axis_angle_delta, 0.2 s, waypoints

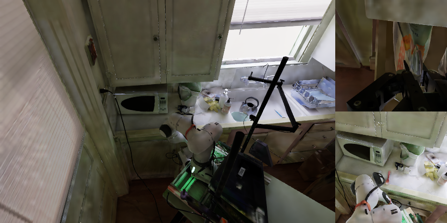R 221 -211 -426, 34 -46 -82, -65 -75 15, 16. Camera -270 655 1197, 48 -55 -69, -76 -65 0

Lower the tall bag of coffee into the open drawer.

position: 0.6 -0.5 0.2; rotation: -0.53 -0.69 0.49 1.0; gripper: 0.0
